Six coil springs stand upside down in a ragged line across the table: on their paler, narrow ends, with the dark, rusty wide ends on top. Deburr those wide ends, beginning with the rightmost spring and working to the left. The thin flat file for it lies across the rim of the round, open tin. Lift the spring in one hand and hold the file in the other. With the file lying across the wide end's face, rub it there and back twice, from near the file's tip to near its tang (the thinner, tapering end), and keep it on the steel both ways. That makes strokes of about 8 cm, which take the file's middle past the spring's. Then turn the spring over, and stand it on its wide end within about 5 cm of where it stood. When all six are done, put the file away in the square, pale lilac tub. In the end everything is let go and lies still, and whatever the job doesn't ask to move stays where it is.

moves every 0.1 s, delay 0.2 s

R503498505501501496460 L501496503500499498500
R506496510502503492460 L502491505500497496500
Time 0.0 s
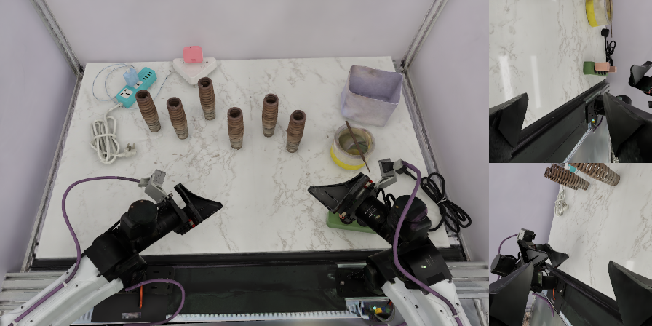C560 R540684337435511575544587525085 L477706336566535567550413497086

R513491521503505482465 L504481511500495491500
R520481529506506474493 L506470517501492486500
R531476540509506465500 L507455524502489480500
R538481546510505459500 L508443529504486475500
R546498548507502455500 L506432532505485471500
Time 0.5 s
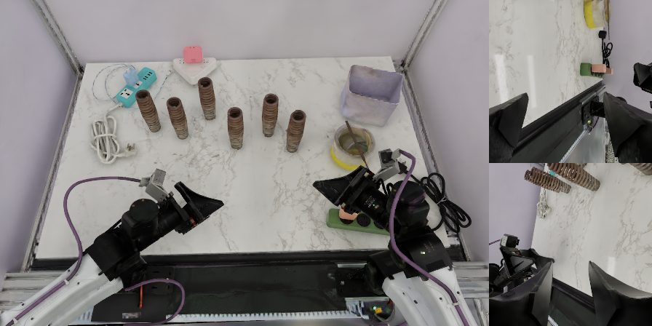C560 R543684343442524578558579519041 L478705337566534567547411500086

R550510547505499453500 L505423534507484468500
R558525546502496453500 L503421531507486468500
R562535545500493453500 L501423529507486469500
R562539540499491458500 L499434523507489473500
R559539536499489461500 L498443518507491477500
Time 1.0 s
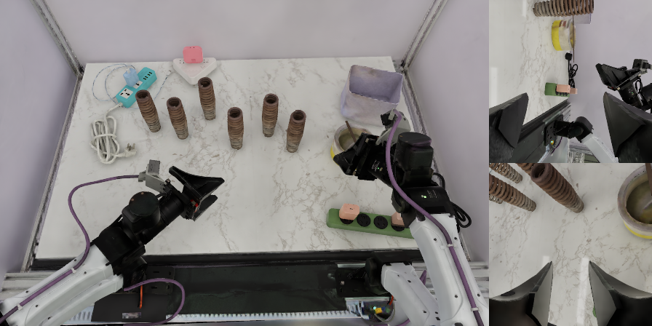C560 R561689362463549579589542516041 L481692346562520576524403506086

R547525529503489470500 L497455512506494483500
R537512527506490476500 L497463509505495488500
R523497522508492484500 L497469507505496491500
R514490517509495489500 L497472506505496493500
R508485514508497493500 L497475506504497494500
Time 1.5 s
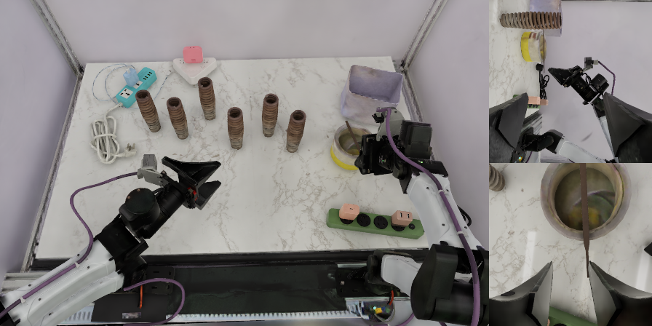C560 R579708370477569569597511521041 L481682350559508580507400505086

R506484512508499495500 L498477505504498494500
R505485511507500497500 L498479504504498495500
R505485510507500497500 L499486503503499497500
R504486509506500498500 L499494501
R503488507505500499500
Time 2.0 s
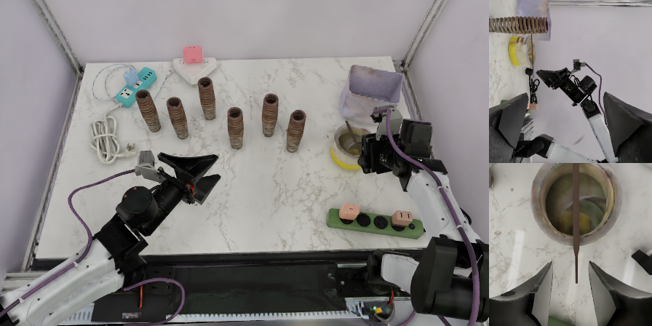C560 R581708372479568570597504525041 L481676351558502582502400501086

R502490505503500499500 L500502500
R501494502 L500503500
R500498500 L500503500
R500501498 L500502500
R499502497 L501502499
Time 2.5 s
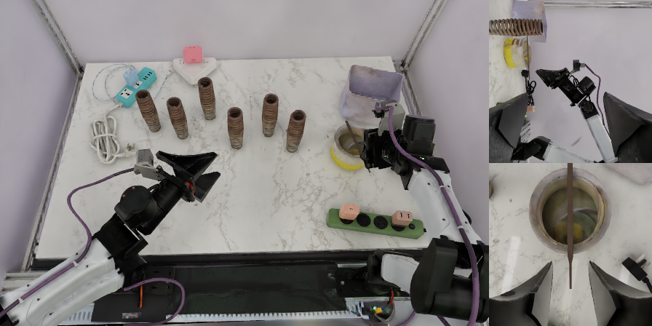C560 R582704375480565573597501525041 L480675351557501582501400500086

R499502498 L501502499
R499503498 L501502499
R499503498 L501502499
R499503498 L501502499
R499503498 L501502499
R499503498 L501502499
R500503498 L501502499
R500503498 L501502499
R500503498 L500502500
R500502498 L500502500
R500502499 L500502500
L501502499
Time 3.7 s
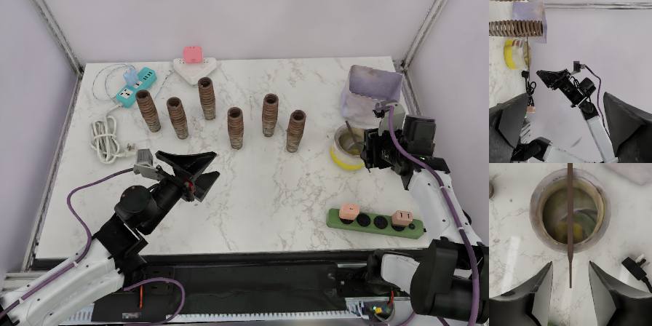C560 R582704375480565573597501526041 L480675351557501582501400500086

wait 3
R500509498500501500500
R501516497
R501527495500502500500
R502532496501503500500
R503529500502503500500
R503525504504503500500
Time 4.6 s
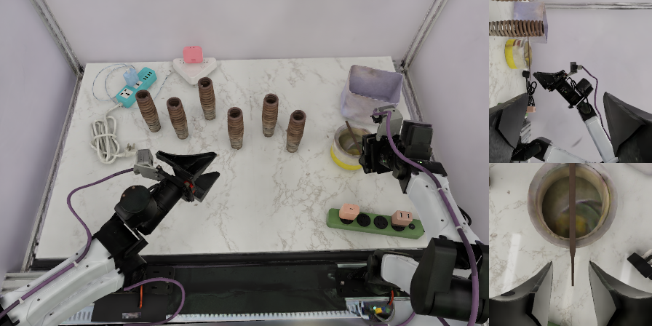C560 R582709372480567571597502525041 L480675351557501582501400501086

R502517507504502500500
R502513507504502500500
R502505507504502500500
R502502506504502500500
R501502504503501500500
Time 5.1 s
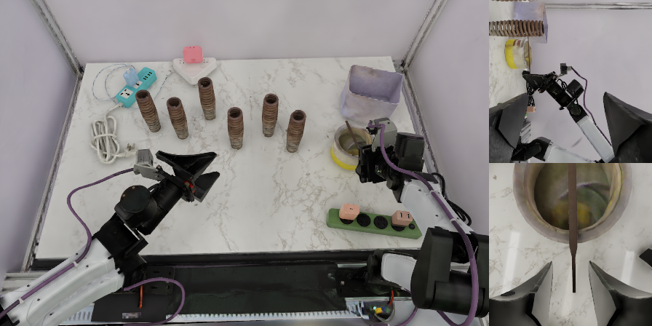C560 R582718371481567571597502524041 L480675351557501582501400501086

R501502503
R500503502501501501460
R500503501501501501460
R500503501501501501474
R500503500
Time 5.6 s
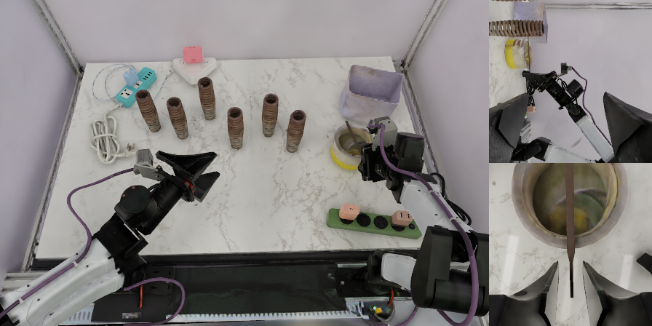C560 R582718373481566573597501524016 L480675351557501582501400501086

R500503499
R500503498
R500503498
R500503498
R500497498
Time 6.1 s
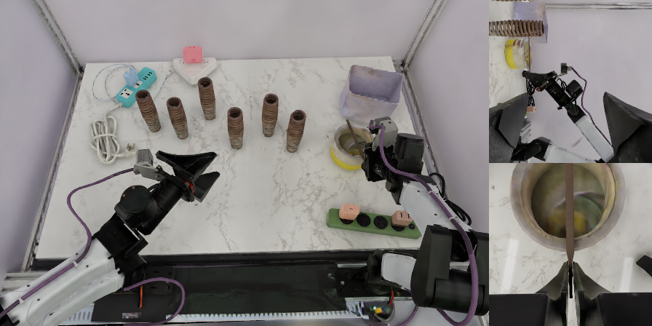C560 R582718373482564575597501523006 L480675351557501582501400501086

R499492497
R499478497
R498464497
R491448495499497500496
R484436495502495500496
R469432487503491500496
R456434479502487501496
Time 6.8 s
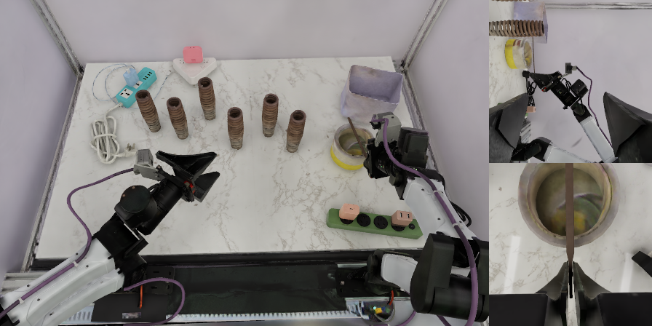C560 R582713372481566573597502523006 L480675351557501582501400501086

R446437472501484501496
R443438470501483501496
R439446472501483500496
R436453474500483500496
R431465479500483500496
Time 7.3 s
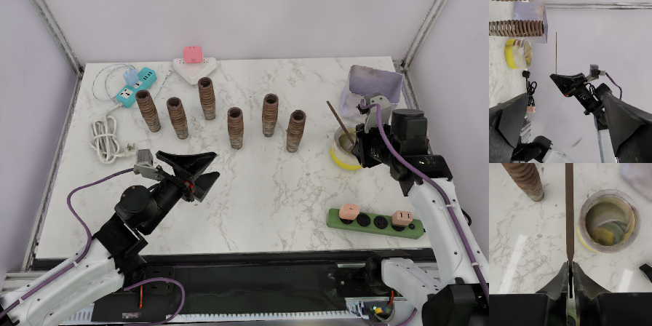C560 R567689369469562572592501539006 L480675351557501582501400501086

R428473485500483500496
R425480491500483499496
R424480494501484500496
R427478492502485500496
R430478489504485501496
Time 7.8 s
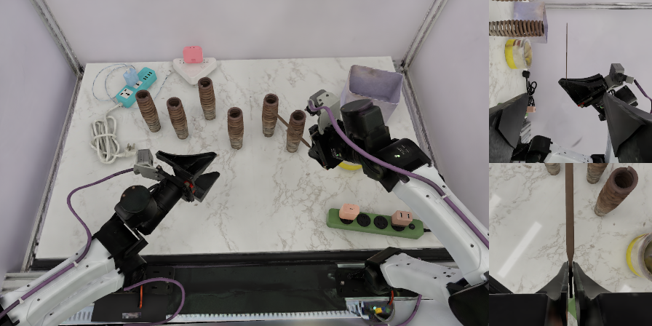C560 R534679360448564557575503566006 L480675351557501582501400501086

R440482480504486501496
R448487472503487501496
R462489472503491502496
R471488476503494502496
R482485488504497503496
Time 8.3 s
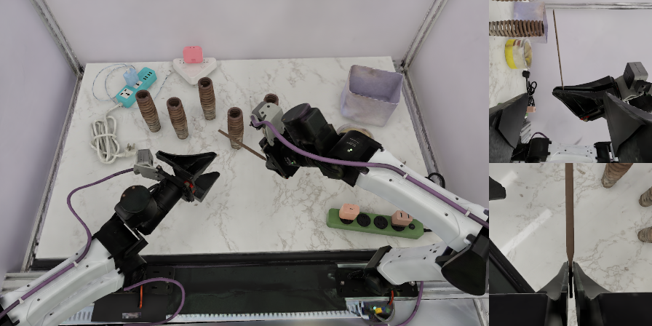C560 R510680352439568541558503581006 L480675351557501582501400501086

R489484497504500503496
R493483502504501504496 L501500503
R494482503504501504496 L503500505
R494481502504500504496 L508498512
R494481502505500504496 L513494518
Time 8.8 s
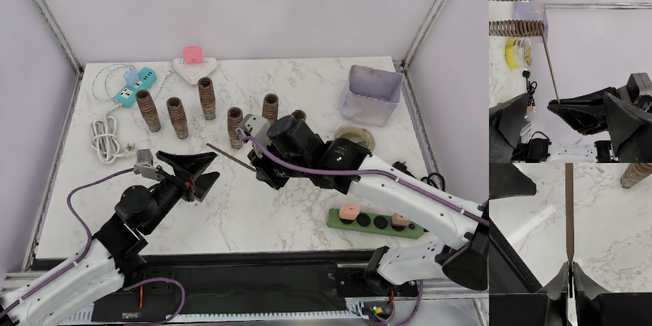C560 R506682347439569538555503584006 L480676352557502582502400501086

R494483501504500504496 L517487524502500497500
R496489500503500503496 L518477528504500495500
R498493501 L516464524508500492500
R500495501 L513457520510501491500
R500495501 L507460511510501491500
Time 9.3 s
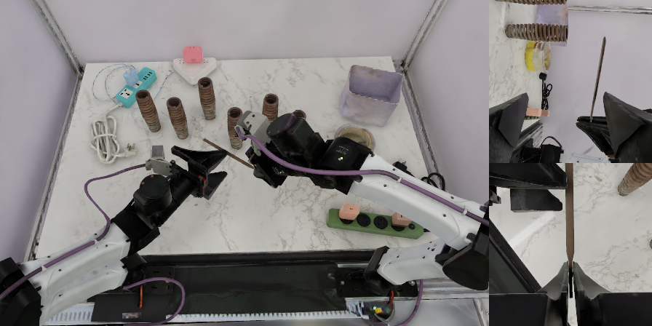C560 R504678347437567540555502584006 L485685358556513582509401510086

R500496500 L503462506509501492500
R500496500 L502467504508500493500
R501497500 L501471503506500494500
R501498500 L501472503506500494500
R500499500 L501473503506500495500
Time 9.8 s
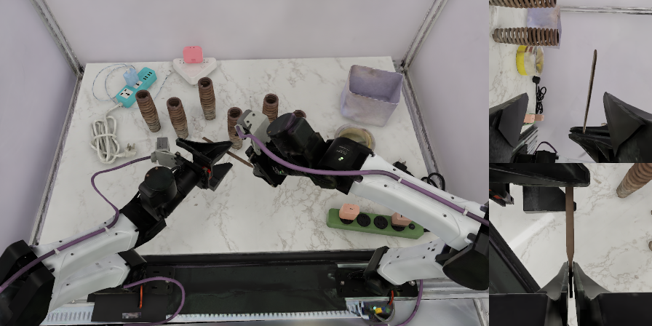C560 R504678347437566541555501583006 L488681362556510582507400507086

L501476503505500495500
L500484501503500497500
L499493500
hold
hold
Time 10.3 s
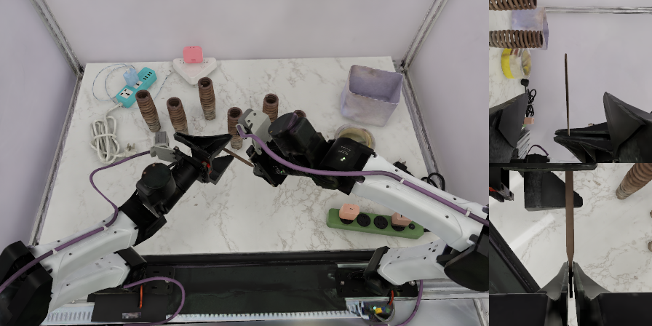C560 R504677347436565541555501583006 L488674363556503583502400502086

L500504500
L501504500
L501504500
L500504500
L500504500
L500504500
L500503500
L500502500
hold
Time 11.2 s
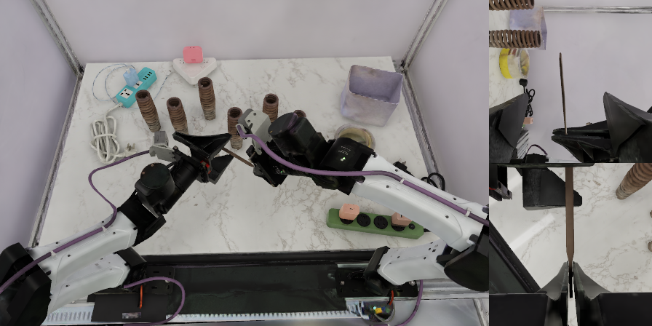C560 R504677347436565541555501583006 L488674363557502582502400502086

hold
hold
hold
L500499500501500499460
L500498500500500499460
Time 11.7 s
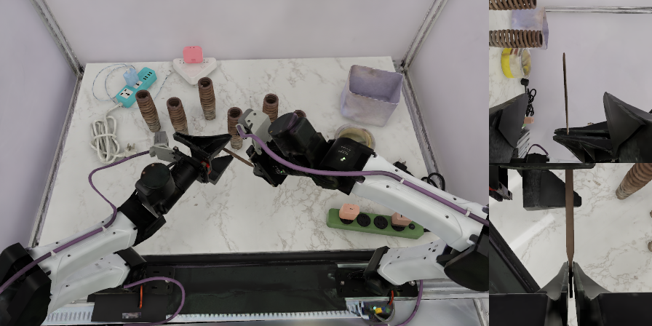C560 R504677347436565541555501583006 L488675363557503582502400502086

L500498500500500499460
L500498500500500499460
L500498500501500500460
L500498500501500500472
R500500499500499499526 L500498500501500500495
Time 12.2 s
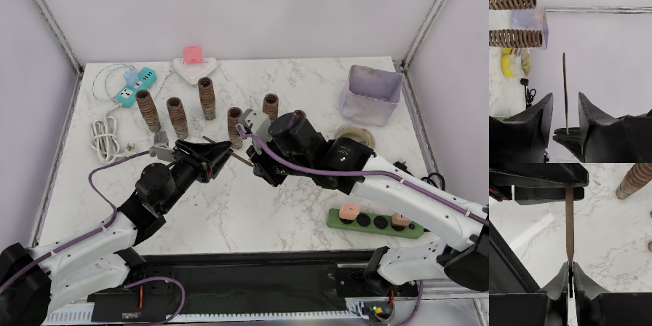C560 R504677347436565541555501583006 L488675363557503582502400502016

R500500500500499500526
R500500500500500500522
hold
hold
hold
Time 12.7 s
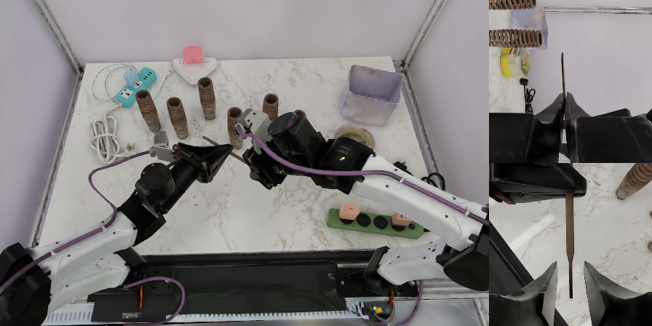C560 R504677348436565541555501583030 L488674363557503582502400503003

hold
R501501499498501502540
R501501499496502505540
R501500499491505512529
R501501498486508519500
R503501497482510524500
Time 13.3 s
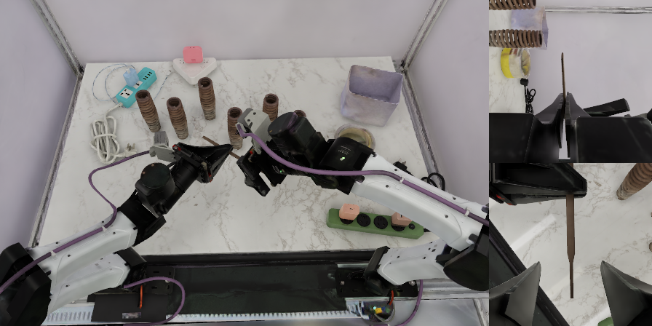C560 R503677347435564541556503583069 L488674363557503582502400502003

R501497495479511529500
R498493494479511532500
R496492494478511534500
R495491494478511534500
R494490495478511535500
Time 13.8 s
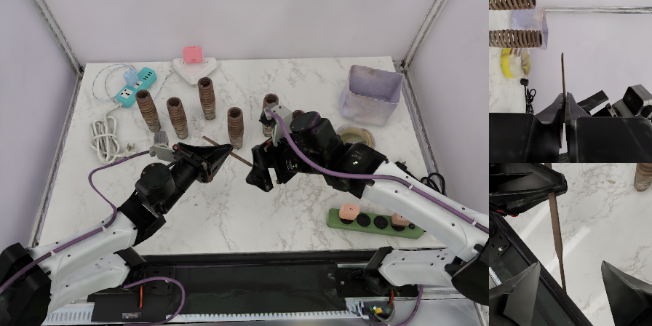C560 R505679348425554539562535570070 L488674363557503582502400502003

R494488496478512535500
R495487496478512535500
R496486497479512536500
R497485498479512536500
R498485499479512536500
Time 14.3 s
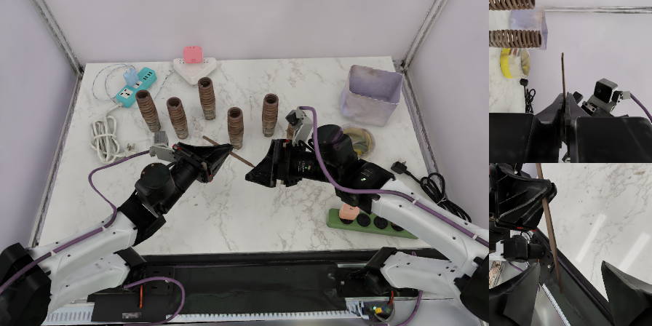C560 R505680346416537540554569548070 L488674363557503582502400502003

R499483501479513536500
R500482501480513536500
R502482502480514536500
R503482503484513531500
R503482502487511526500
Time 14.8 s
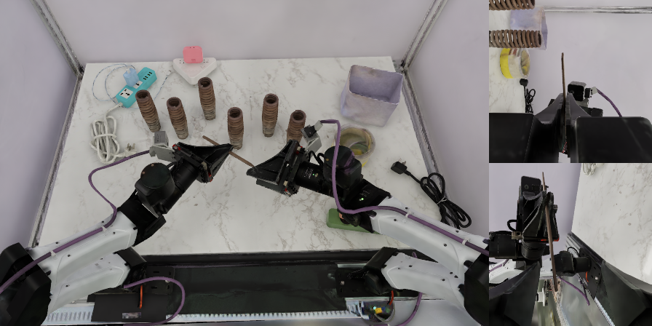C560 R503680345413517546528594518070 L488674363557503582502400502003

R503484502493508518500
R503489502496506512500
R503496502498504506500
R503500501499503503500
R503504500
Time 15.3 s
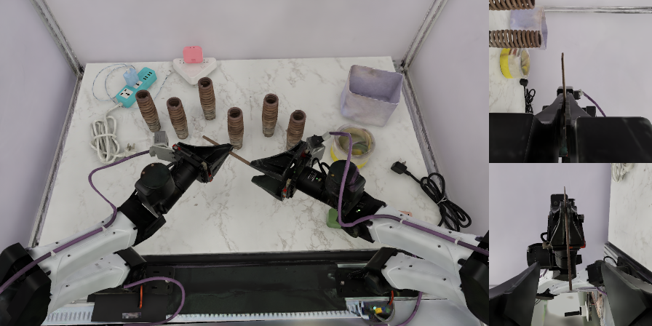C560 R503675345416501554502600501070 L488674363557503582502400502003

R503505499
R502505499
R501503499
hold
hold
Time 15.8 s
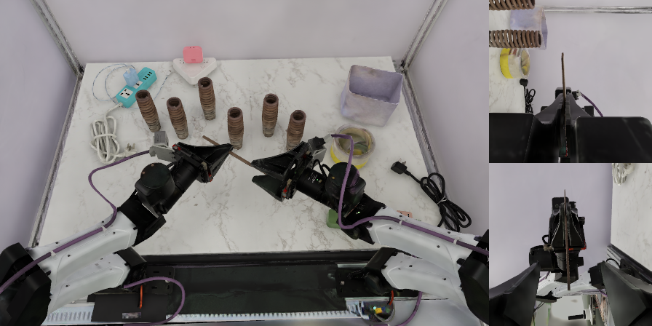C560 R504676346417501556500600499070 L488674363557503582502400502003

hold
hold
hold
hold
hold
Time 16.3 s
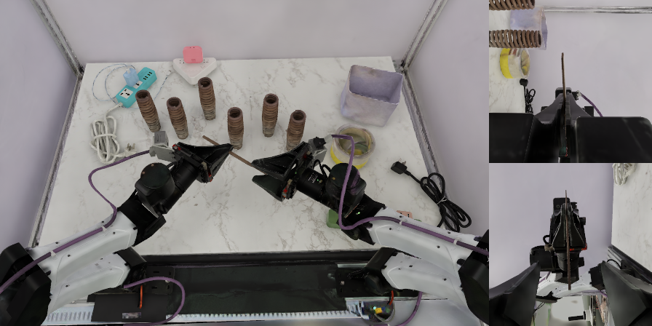C560 R504676346418500557500600500070 L488674363557503582502400502003

R500500499500499500460
R500500499500499500460
R500500499500500500460
R500500499500500500468
R500500499500500500473
R500500500500500500489
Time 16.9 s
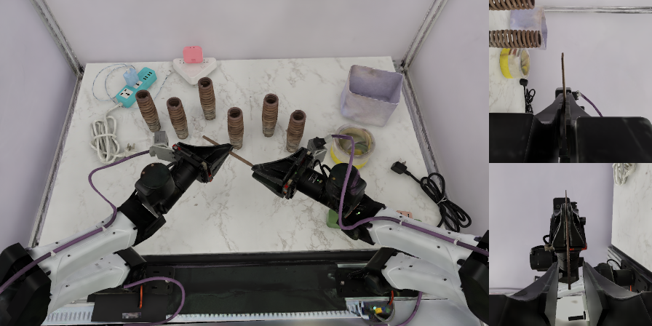C560 R504676346418500557500600500020 L488674363557503582502400502003

L500500500499500500540
L500500500499500500540
L500501500499500500540
L500503500499500500537
L500505501499500500533
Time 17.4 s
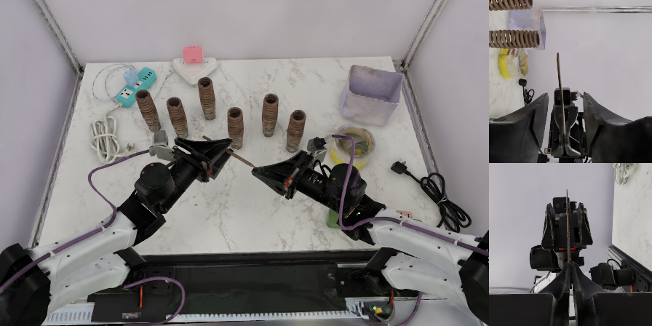C560 R504675345417500556500600500003 L488673363557502582502400501041

L500505501499500501521
L500505500
L500505500
L500505500
L500505500
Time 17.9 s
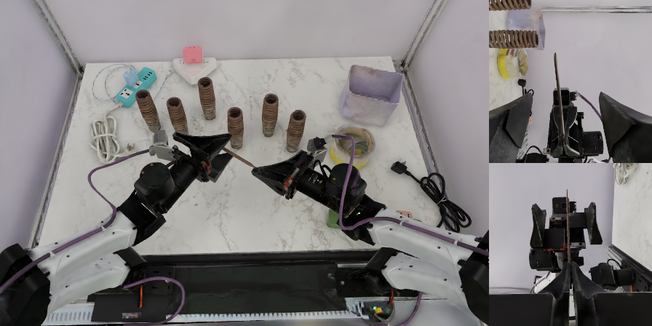C560 R504675345417500556500600500003 L488673363557502582501400501076

L500504500
L500503500
R505499503500502500498 L500503500
R511498505500504500498 L500503500
R526494513500511500498 L500502500
R540491519499517499498
R553490527499524499498 L502503501501501503500
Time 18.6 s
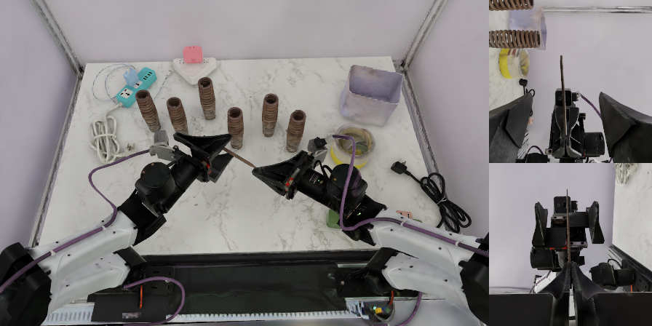C560 R505675345418499557499600501003 L488674363557502582502400501076

R558493530497526498498 L505505502503501506500
R558499532495527497498 L511511505508503515500
R558503533493527496498 L517513508514504523500
R558501532493527497498 L523513510520505529500
R558495530494527498498 L527508511524507532500
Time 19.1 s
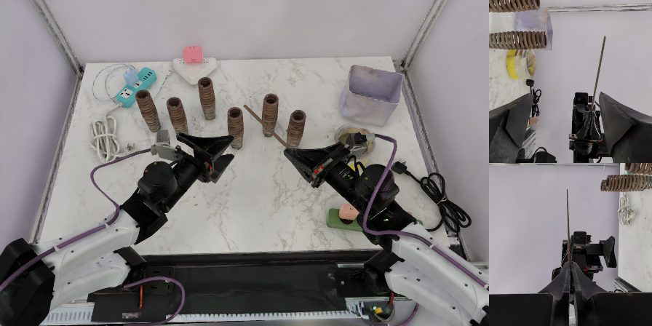C560 R524667354437494577497600505003 L489677364557506582509400500076

R559487529496527499498 L529503512527508534500
R559481528498527500498 L529498512529508534500
R560480528499527500498 L530498513529508534500
R560480528499527500498 L529503514528507535500
R551482523499522501498 L527507515528507536500
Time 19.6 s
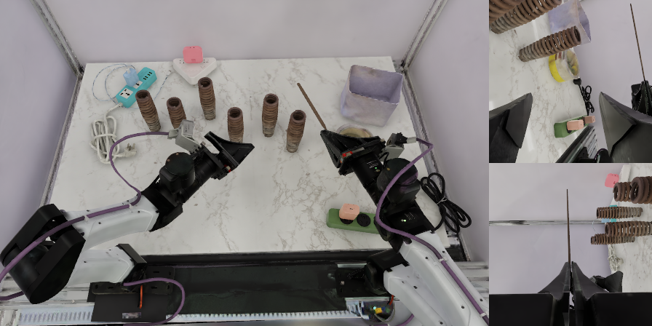C560 R546666365467499594500600501003 L498688368560514579547414479076

R541483519499518501498 L526507516528506536500
R524489512499511501498 L525507517528505536500
R513492507499506501498 L526507517528505536500
R507492503500503501498 L525507518528505536500
R506491502 L524509519527504536500
